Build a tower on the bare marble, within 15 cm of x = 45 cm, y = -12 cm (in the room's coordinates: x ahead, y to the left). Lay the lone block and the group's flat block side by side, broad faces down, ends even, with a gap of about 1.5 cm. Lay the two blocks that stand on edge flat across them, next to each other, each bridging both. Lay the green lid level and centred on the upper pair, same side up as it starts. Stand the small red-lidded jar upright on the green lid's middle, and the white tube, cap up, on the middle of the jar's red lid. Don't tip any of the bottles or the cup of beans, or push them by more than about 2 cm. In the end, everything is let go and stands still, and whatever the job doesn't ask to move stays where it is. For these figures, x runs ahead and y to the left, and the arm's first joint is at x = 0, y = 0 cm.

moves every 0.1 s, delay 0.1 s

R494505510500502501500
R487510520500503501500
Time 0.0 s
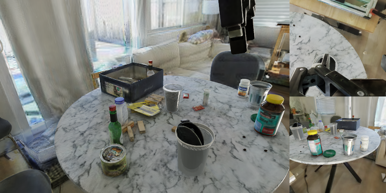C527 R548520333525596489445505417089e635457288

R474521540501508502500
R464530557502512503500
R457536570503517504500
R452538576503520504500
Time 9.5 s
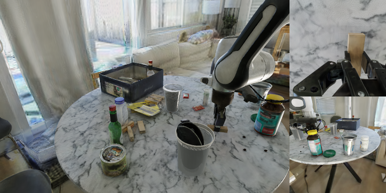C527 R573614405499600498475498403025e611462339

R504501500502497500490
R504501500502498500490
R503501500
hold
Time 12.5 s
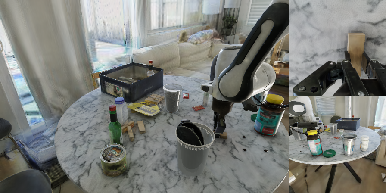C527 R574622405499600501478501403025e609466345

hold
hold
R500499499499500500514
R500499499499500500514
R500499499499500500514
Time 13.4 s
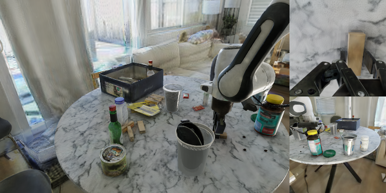C527 R574622405499600500477500403039e609465344

R471466504498499500540
R449472510499495499540
R433480514499493498538
R422487516499490498530
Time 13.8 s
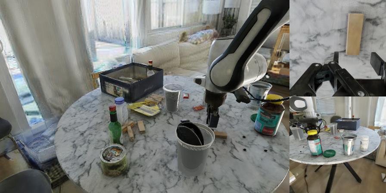C527 R562613408499600500481500402068e608465342

R418494517499487497521
R418499520499485497512
R418502521499485498500
R418503523499484498500
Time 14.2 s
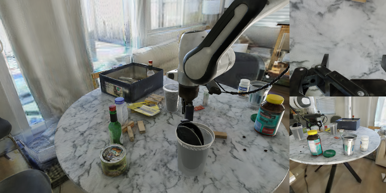C527 R537609412500600501496501400089e600469346

R417503523498484498500
R417502523498485498500
R417502523498485499500
R425504522499488499500
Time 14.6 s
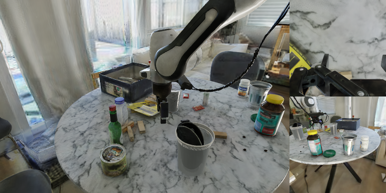C527 R513608417501600501511501401089e591478353

R433507521499490499500
R456515515499494499500
R475521509499497500500
R490518506
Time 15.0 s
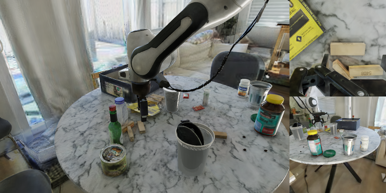C527 R497610421500600500517500401089e583488358

R497512505
R498504505
R498500504
R498498503
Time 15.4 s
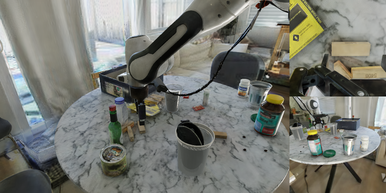C527 R497614421500600499517499401089e582491360

R499499503
R499500502
hold
hold
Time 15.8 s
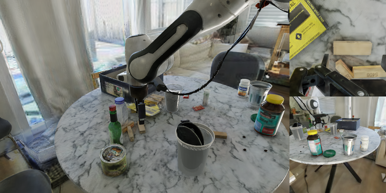C527 R497613422500600500518500402089e582491360

hold
hold
hold
hold
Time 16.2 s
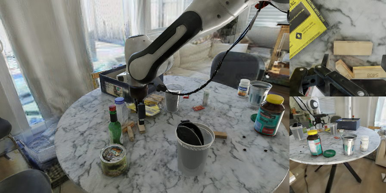C527 R496614422500600500518500402089e581492360

R499508501
R498517502501500501500
R498524503
R497527504502499501500
R495523505
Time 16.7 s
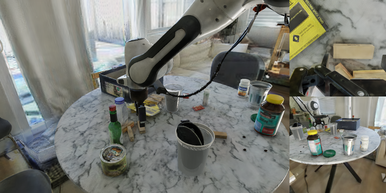C527 R497619422502600500519500402089e580494361

R494518505
R495513501501501502500
R497510497499501502500
R497506497
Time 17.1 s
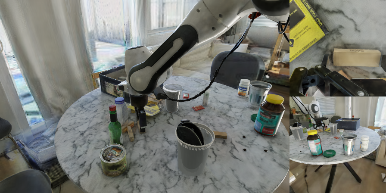C527 R497624422502600500520500402089e579497362

R497503498
R496501499500501503500
R496500500500501503500
R496500500500501503500
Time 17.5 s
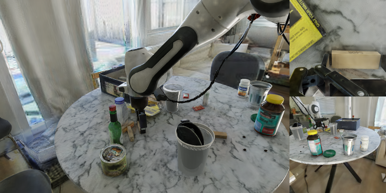C527 R498624421503600500520499402089e579497362

R496500500500501503500
R496500499
R498500498
R499501498
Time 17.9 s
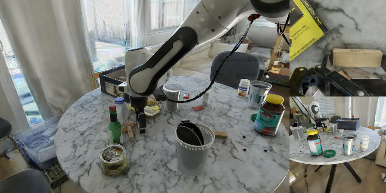C527 R496624422501600501520500402089e579497362

R500500497
R501500497
R501500497
R501499498
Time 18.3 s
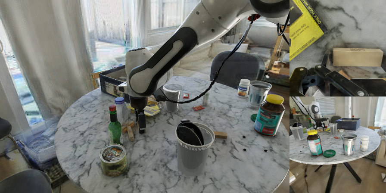C527 R496625422500600500519500402089e579497362

R501499499
hold
hold
hold
R501498499500500500460
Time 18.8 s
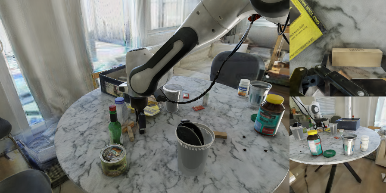C527 R496625422500600499519500402089e579497363

R501498499500500500460
R501498499500500500460
R501497500500500499460
R502498500500500499460
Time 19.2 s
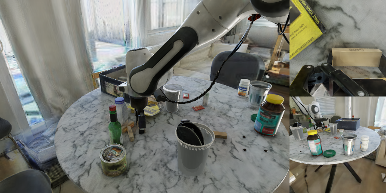C527 R496625421500600499519499402076e579497362

R501497500500500499460
R504487497500500499460
R507477494499500499490
R520462492498509499490
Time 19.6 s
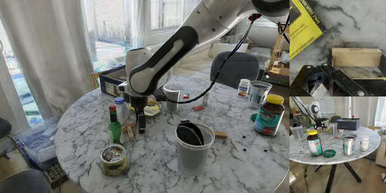C527 R496623421499600500519500402076e580495362

R533450491498517499490
R555452493499532499490
R571457494500543499490
R580470492501551498490
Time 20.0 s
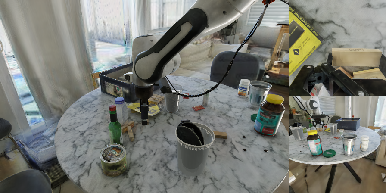C527 R506611421497600498493498400076e586485357

R581480491501554499490
R577488489501555499490
R572492488501556500490
R569494489501556500490
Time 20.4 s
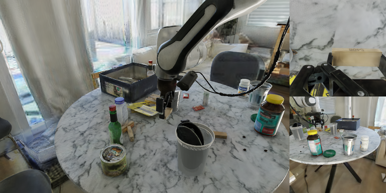C527 R529607420498600499442498419076e595473349

R566495490500556500490
R566496490500556500490
R567497491500556500490
R570500492501555500490
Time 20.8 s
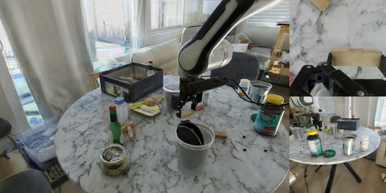C527 R550607418498600499407498464076e601467343

R573503492501554500490
R567512493501546500490
R559521495501538500490
R537525497500523499490
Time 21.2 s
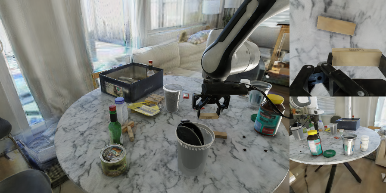C527 R572610416499600501401499513076e606464340

R520527500499511499490
R504519503500504499490
R497514506
R495509507
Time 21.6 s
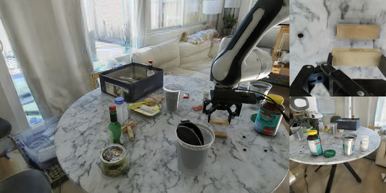C527 R578616414499600500402499522076e607464341

R495505507
R495504507
R495504507
R495504507
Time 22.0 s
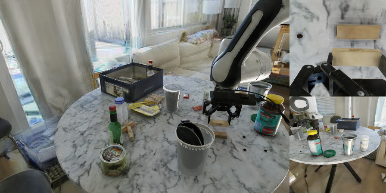C527 R578616414499600500403499522076e606465342

R495504506
R497503505
R499502503
R501500502
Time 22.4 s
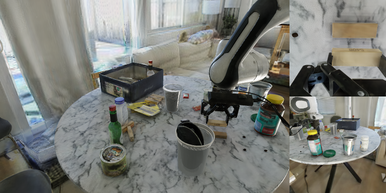C527 R577617416500600501403499522076e605466343

R502499501
R502498500
R501498499
R501498498
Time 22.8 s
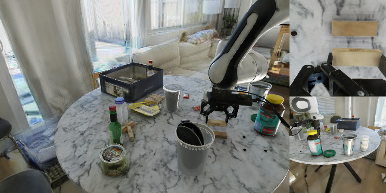C527 R577617416500600501403500523076e605466344

R501498498
R501498498
R501498498
R501498498
R501498498
R500506500
R499514503
R499518503
R498521504
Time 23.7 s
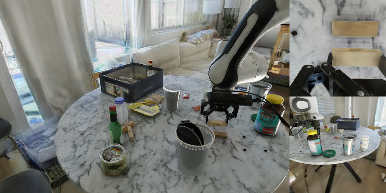C527 R577618416500600500402500522076e605467345

R499521503
R500520501
R499515502
R498511502
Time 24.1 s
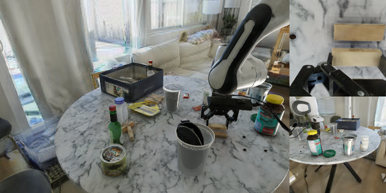C527 R578623415501600500402501522076e603468347

R498507503
R497505503
R497505504
R497505503
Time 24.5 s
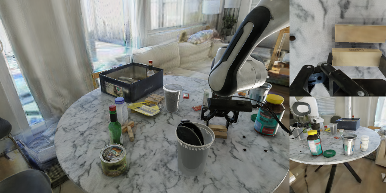C527 R578623415501600500402501522076e603469348

R497505503
R498504502
R498503502
R499501501
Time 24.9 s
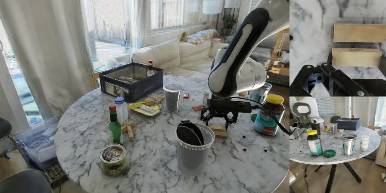C527 R577625416500600501403500523076e603469348

hold
hold
hold
hold
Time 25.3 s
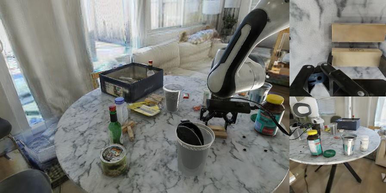C527 R577625416500600501403500523076e603470349

hold
hold
hold
hold
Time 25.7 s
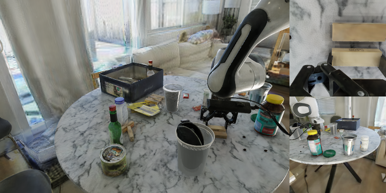C527 R577625416500600501403500522076e603470349

R500499499499500500514
R500498500499500500513
R500498500499500500513
R500498499499500500508
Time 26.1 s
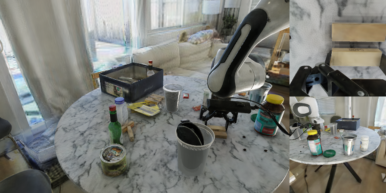C527 R577625416500600501403500522089e603470349

R502488497
R503479494499500499500
R489469496499498498495
R475463498500496497495
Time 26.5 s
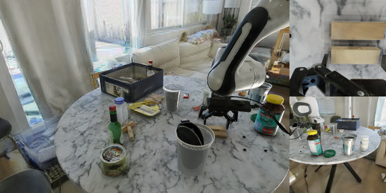C527 R577622417499600500402499522088e603468347

R450470500502489497495
R430480501504484497500
R417490501507477497500
R414496502508472498500
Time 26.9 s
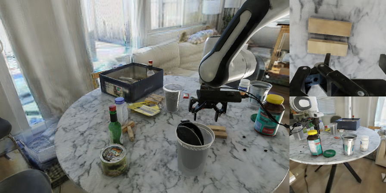C527 R558613417499600505400499506083e600467343

R413499504510468499500
R414501509511466500500
R414501511512464502500
R413501511512463503500
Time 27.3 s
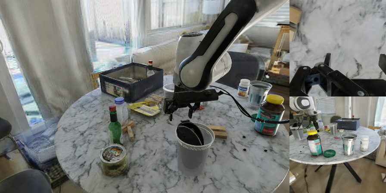C527 R532610417495599513404499472083e593470343

R412501511511464504500
R411501510511465504500
R411501510509468504500
R411501509508470504500
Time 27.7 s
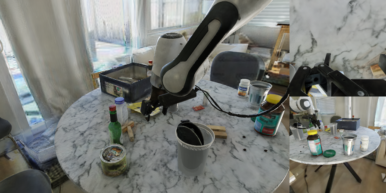C527 R507607417484597519420499440083e587475346

R419505509506477503500
R428508509505482501500
R453517508503490500500
R472524506502496499500
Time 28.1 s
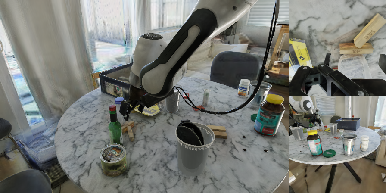C527 R485607418476595519433498426083e581482350

R487522504
R494516504
R496509504
R496505503
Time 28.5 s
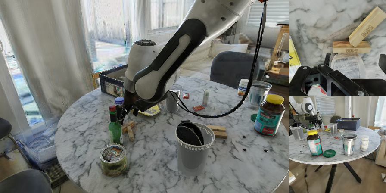C527 R483611419476595518434498425083e578486352

R497504503
R498504502
R498504501
R498504501
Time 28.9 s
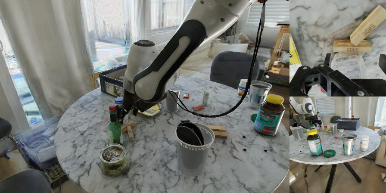C527 R483612419477595520435500424083e577487352

R498502501
hold
hold
hold
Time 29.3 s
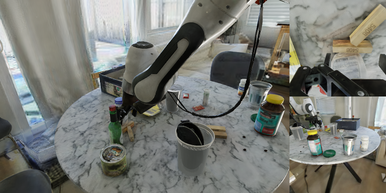C527 R482612420477595520434500425083e576488352

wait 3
R496509503
R492517507501500501500
R492524508
R491527508
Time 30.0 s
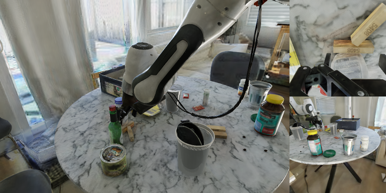C527 R482615421478595521434501425083e575490353

R492524506
R493519505
R496513501
R499510498499499501500
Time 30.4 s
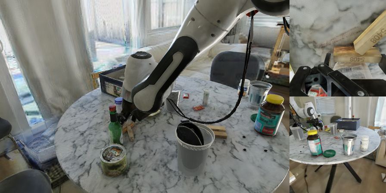C527 R481622422478595520434501425083e573494355

R500506497
R499503498
hold
hold
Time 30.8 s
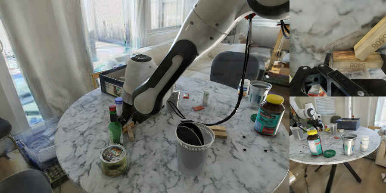C527 R481623421478595520434500425083e573495355

hold
hold
hold
hold
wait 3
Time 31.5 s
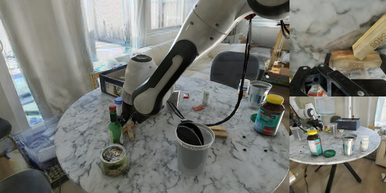C527 R480623421477595520434500425083e573495355

hold
hold
hold
hold
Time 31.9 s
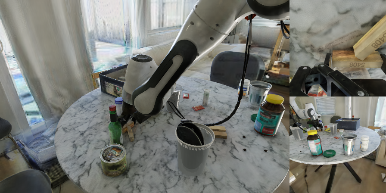C527 R480623421477595520435499424083e573495356

hold
R501499499500501500460
R501499499500501500460
R501499499500501500460
R501499499500500500460
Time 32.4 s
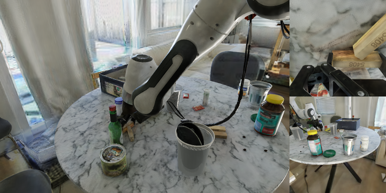C527 R480623421476595519434499425076e573495356

R501498499500500500460
R502498499500500500460
R506488496
R510477492499500499490
R519458494498499498490
